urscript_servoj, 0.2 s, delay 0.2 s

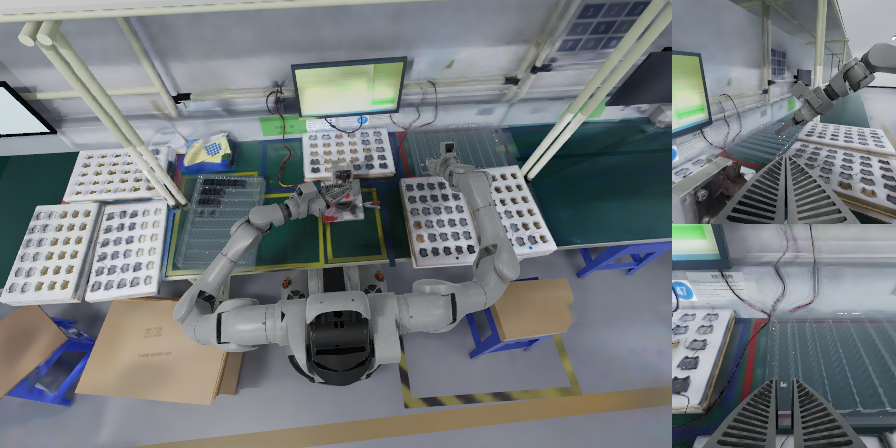R joints -58 -60 -16 -90 72 -53 -14, 704 -450 133, 75 -1 -67, -1 -100 0, 16. L joints 75 47 23 -124 -45 25 -26, 508 -79 258, 41 -90 -17, -91 -42 0, 0. Camera -167 9 1290, 46 -3 -89, -8 -100 -1
servoj([-1.0193, -1.0441, -0.2763, -1.5712, 1.2518, -0.9248, -0.2390]) # right
rq_move(220) # right
servoj([1.3042, 0.8195, 0.3933, -2.1701, -0.7861, 0.4367, -0.4482]) # left
rq_move(255) # left

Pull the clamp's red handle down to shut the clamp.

servoj([1.3068, 0.8189, 0.3974, -2.1696, -0.7774, 0.4362, -0.4457]) # left
